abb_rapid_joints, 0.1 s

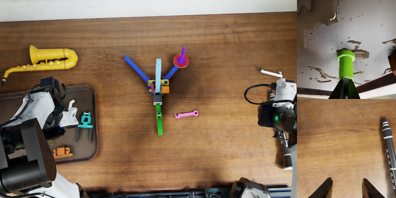R joints -23 59 53 -55 -7 -10, 246 -326 193, 49 -7 -87, -15 -99 0, 32. L joints 13 102 57 -53 -29 71, 231 385 46, -25 43 -87, -86 -51 -1, 6. Camera 27 35 890, 36 -1 -93, -4 -100 0
T_ROB_R: MoveAbsJ [-22.9,59.4,53.3,-55.1,-7.0,-10.1], vmax, fine, tool0;
T_ROB_R: g_MoveTo 32.3;
T_ROB_L: MoveAbsJ [12.8,102.2,56.8,-53.3,-28.6,70.7], vmax, fine, tool0;
T_ROB_L: g_MoveTo 5.8;

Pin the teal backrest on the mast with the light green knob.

T_ROB_R: g_MoveTo 32.1;
T_ROB_L: MoveAbsJ [12.8,101.9,57.1,-53.9,-28.6,70.7], vmax, fine, tool0;
T_ROB_L: g_MoveTo 0.0;
